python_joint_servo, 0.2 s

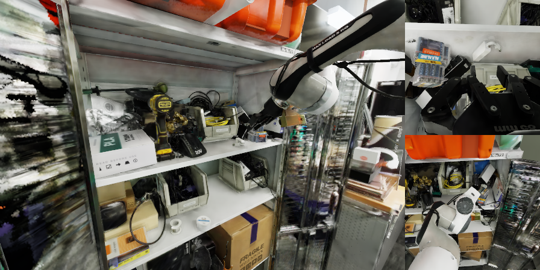R joints 9 -5 -14 -126 26 166 -33, 674 -71 409, 71 6 -70, -9 100 0, 42. Camera 166 448 529, 86 -46 -22, -47 -88 1
arm.servo_j([0.149, -0.085, -0.241, -2.197, 0.446, 2.892, -0.575])
arm.gripper.move(0.042)

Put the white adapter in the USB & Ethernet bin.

arm.servo_j([0.143, -0.070, -0.231, -2.199, 0.408, 2.917, -0.518])
